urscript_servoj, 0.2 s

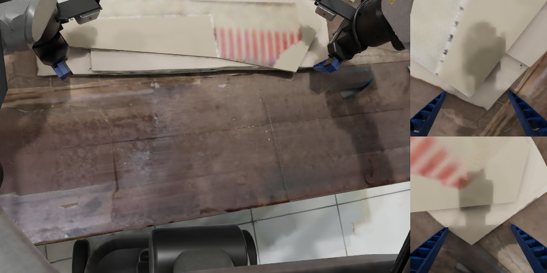R joints -62 -44 57 -44 103 -67 48, 477 -297 31, 5 7 -100, 80 -59 0, 100. L joints -56 49 -56 -55 -102 -68 -48, 448 318 30, 5 -7 -100, -83 -55 0, 100. Camera 159 202 845, 14 -23 -96, -4 -97 23
servoj([-1.0752, -0.7618, 0.9976, -0.7615, 1.7948, -1.1724, 0.8330]) # right
rq_move(2) # right
servoj([-0.9715, 0.8597, -0.9767, -0.9671, -1.7800, -1.1826, -0.8328]) # left
rq_move(1) # left

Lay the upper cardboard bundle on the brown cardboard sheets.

servoj([-1.0714, -0.7871, 0.9946, -0.7934, 1.7893, -1.1897, 0.8401]) # right
rq_move(0) # right
servoj([-0.9681, 0.8844, -0.9720, -0.9985, -1.7732, -1.1960, -0.8357]) # left
rq_move(0) # left
